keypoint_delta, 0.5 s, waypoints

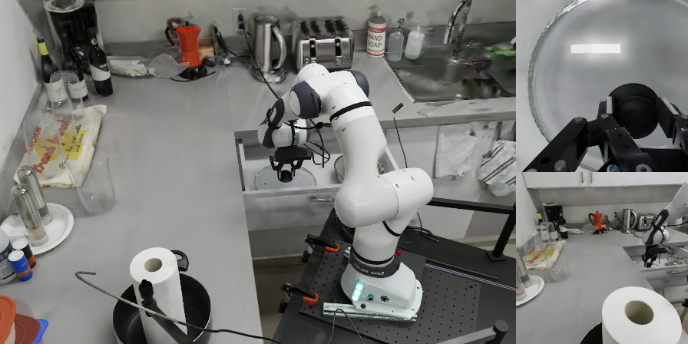R 110 1277 1517, 0 100 -2, -99 0 -10, 46. Camera 1165, 0 64 77, 100 0 0

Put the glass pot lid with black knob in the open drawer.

R500523505461501500539500508
